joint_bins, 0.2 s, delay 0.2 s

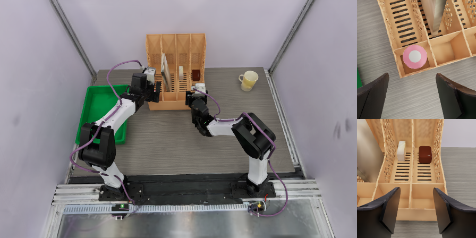R joints 41 111 57 50 41 1, 456 -54 161, 100 0 -5, 0 -100 1, 52. L joints -16 97 72 -11 0 0, 457 171 164, 77 -23 -59, -28 -96 0, 70. Camera -168 37 972, 50 0 -86, -2 -100 -1

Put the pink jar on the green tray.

128 128 128 128 128 128 148 128 137 130 134 129 129 194
